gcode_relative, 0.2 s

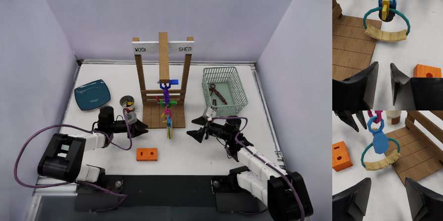R 232 -112 142, 42 89 -19, 91 -42 -1, 55. L 240 103 104, 18 -97 -18, -98 -19 5, 19. Camera -165 14 956, 51 -1 -86, 0 -100 1

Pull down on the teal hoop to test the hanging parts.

T1 G91 G1 X0.0 Y0.0 Z0.0 A0.0 B0.0 C0.0 S56.0
T2 G91 G1 X-7.4 Y14.7 Z14.9 A0.4 B-1.0 C5.2 S20.0
